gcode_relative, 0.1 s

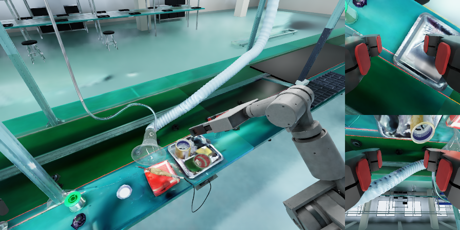R 732 -145 226, 55 39 -74, -59 81 -1, 106. L 323 662 137, -20 -35 -91, -87 50 0, 106. Base. Camera 134 -1 789, 77 0 -63, 0 -100 -1

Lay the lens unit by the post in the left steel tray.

T1 G91 G1 X0.0 Y0.0 Z0.0 A0.0 B0.0 C0.0 S105.9
T2 G91 G1 X0.0 Y0.0 Z0.0 A0.0 B0.0 C0.0 S105.9
M100 (base) 2.7 4.0 -0.5
